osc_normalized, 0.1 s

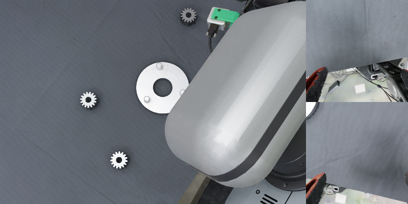R 186 -252 98, 7 10 -99, 20 -98 -8, 84. L 125 250 73, -4 -15 -99, -16 -97 16, 84. Camera 170 125 958, 11 -16 -98, -82 -57 0

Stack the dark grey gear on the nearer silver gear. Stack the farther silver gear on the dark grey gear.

[0.053, -0.019, -0.005, 0.012, -0.063, 0.042, -0.52, 0.058, -0.037, 0.000, -0.024, -0.036, -0.078, -0.52]
